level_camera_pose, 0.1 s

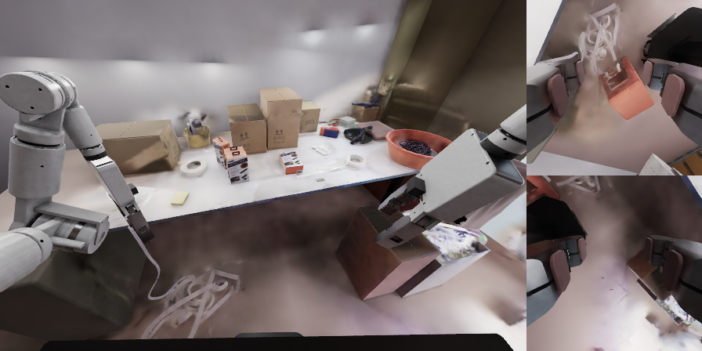R 337 433 315, -17 97 19, 52 -7 85, 101. L -440 523 373, 2 99 -10, 76 -8 -64, 102. Base. Camera 638, -1 62 79, 100 2 0
R584608329483597519552493585101 L390631343502599490576492436102 B500500500

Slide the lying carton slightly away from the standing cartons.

R570615332470594515541498591101
